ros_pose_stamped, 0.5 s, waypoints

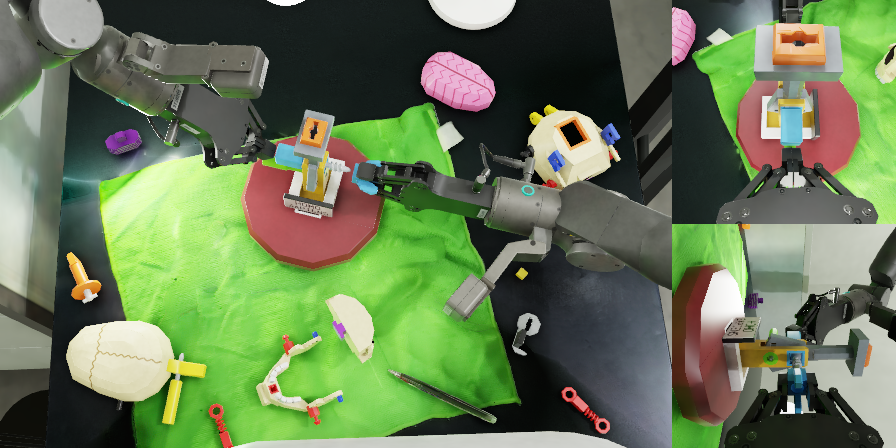R 415 -22 94, 26 96 0, -1 0 100, 17. L 446 87 94, -18 -68 -71, -97 26 0, 0. Camera 105 19 891, 30 -1 -95, -3 -100 0
right_pose: {position: {x: 0.4148, y: -0.0216, z: 0.0937}, orientation: {x: 0.089, y: 0.700, z: 0.702, w: 0.098}}
right_gripper: {position: 0.0166}
left_pose: {position: {x: 0.4465, y: 0.0866, z: 0.0936}, orientation: {x: 0.563, y: -0.734, z: 0.232, w: 0.301}}
left_gripper: {position: 0.0000}

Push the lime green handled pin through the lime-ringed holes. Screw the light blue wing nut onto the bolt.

right_pose: {position: {x: 0.4166, y: -0.0173, z: 0.0954}, orientation: {x: 0.092, y: 0.692, z: 0.708, w: 0.106}}
right_gripper: {position: 0.0000}
left_pose: {position: {x: 0.4442, y: 0.0817, z: 0.0945}, orientation: {x: 0.560, y: -0.734, z: 0.234, w: 0.304}}
